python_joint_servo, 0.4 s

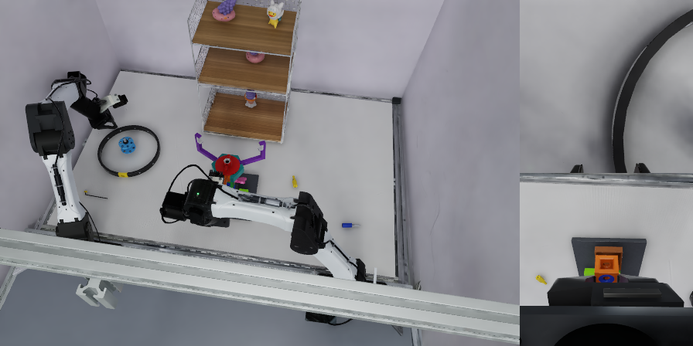R joints 86 124 123 -89 29 85, 107 7 181, 47 -2 -88, -2 100 -4, 22. L joints 17 129 101 -53 26 67, 466 476 51, 26 -33 -91, -80 -60 -1, 30. Camera -390 -180 1202, 53 7 -84, 15 -99 1
right.servo_j([1.504, 2.159, 2.153, -1.551, 0.499, 1.477])
right.gripper.move(0.022)
left.servo_j([0.303, 2.243, 1.768, -0.926, 0.449, 1.171])
left.gripper.move(0.030)

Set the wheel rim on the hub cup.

right.gripper.move(0.000)
left.servo_j([0.275, 2.264, 1.703, -0.828, 0.429, 1.138])
